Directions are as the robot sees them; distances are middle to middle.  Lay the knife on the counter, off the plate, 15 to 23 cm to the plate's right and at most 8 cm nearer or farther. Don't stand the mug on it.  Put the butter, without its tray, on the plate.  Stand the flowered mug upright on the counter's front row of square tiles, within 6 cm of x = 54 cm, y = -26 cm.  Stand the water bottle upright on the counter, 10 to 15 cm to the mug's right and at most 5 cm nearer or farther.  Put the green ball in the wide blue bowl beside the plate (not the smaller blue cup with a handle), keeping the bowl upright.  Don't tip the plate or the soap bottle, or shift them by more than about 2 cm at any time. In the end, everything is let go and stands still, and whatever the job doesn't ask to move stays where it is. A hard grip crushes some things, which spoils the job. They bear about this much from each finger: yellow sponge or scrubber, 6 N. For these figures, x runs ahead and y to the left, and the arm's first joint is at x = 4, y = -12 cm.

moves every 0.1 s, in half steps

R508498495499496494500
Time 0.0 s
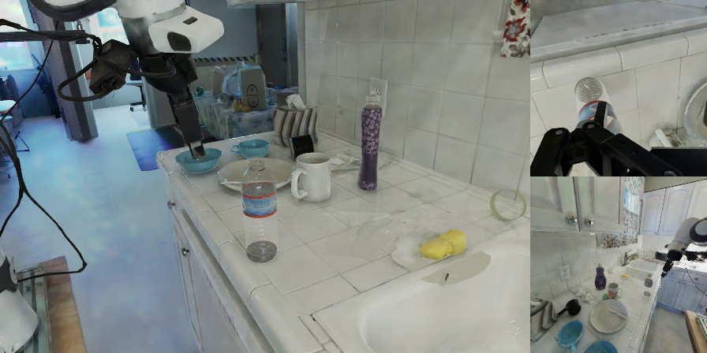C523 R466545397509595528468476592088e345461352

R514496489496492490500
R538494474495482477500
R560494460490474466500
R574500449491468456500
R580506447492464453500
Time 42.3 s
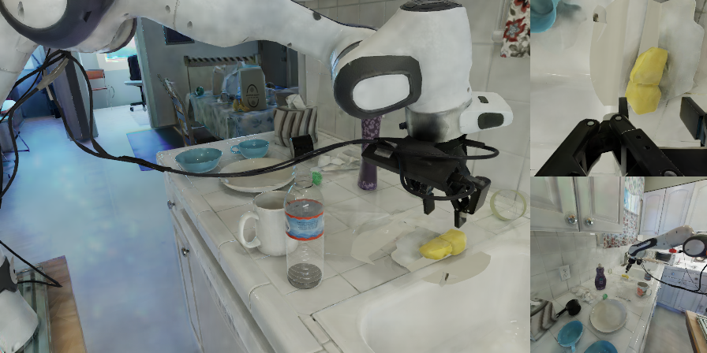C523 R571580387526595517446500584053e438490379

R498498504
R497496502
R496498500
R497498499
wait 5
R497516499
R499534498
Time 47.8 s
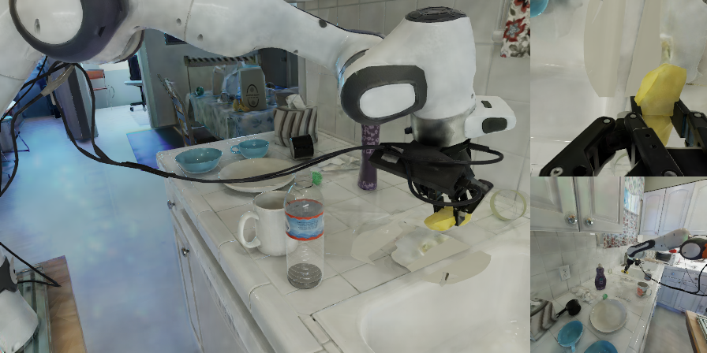C523 R575581390528594519444500583032e441494379

R491502489496504505500
R491504489496504505500
R491504489496504505500
R492504491496504505500
R494502494496502505500
R496500498
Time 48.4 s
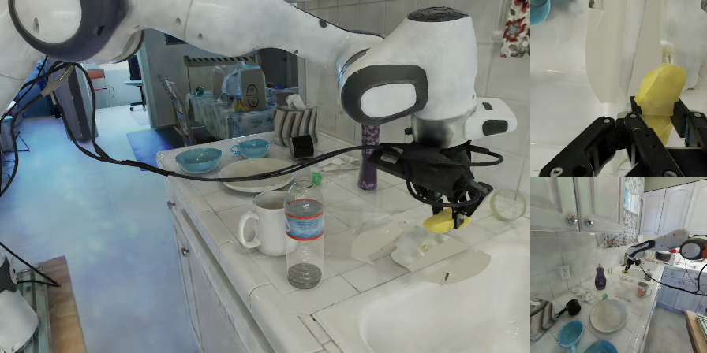C523 R574582389526595518445499584032e440494379

hold
R503496501
R503496501
R503498498
R502500499
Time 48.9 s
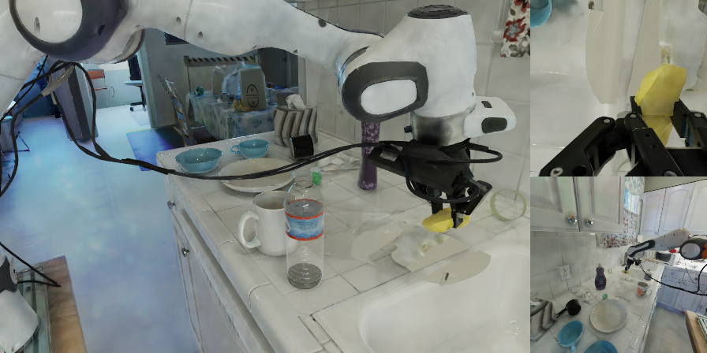C523 R574582389525595517445500584032e440493379

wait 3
R491500513
R480500524500502500500
R454498550500504500500
R430496572499506498500
R402490592499508498500
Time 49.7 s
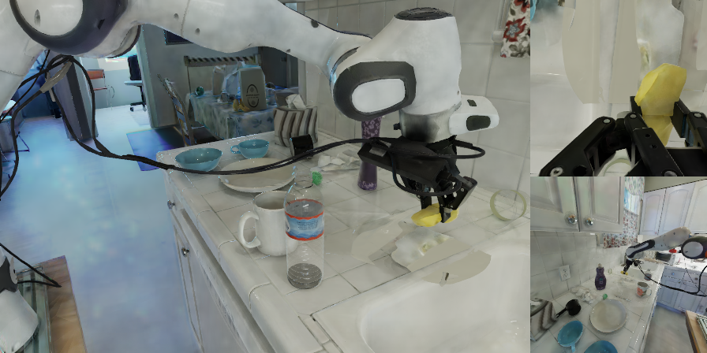C523 R570582397525595517446499584032e438490382

R382484605498510497500
R367480607499510498500
R360478604501510497500
R358480601501510497500
R357482596501510497500
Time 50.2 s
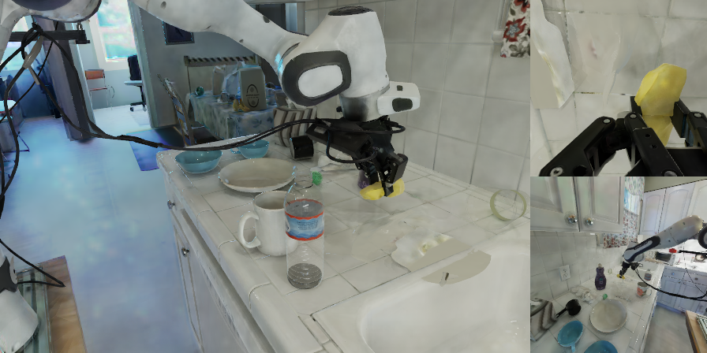C523 R551579420526596515451500587032e425478390

R357484596501512497500
R360486597500512496500
R363488598500512496500
R363490598501510497500
R366494598502510496500
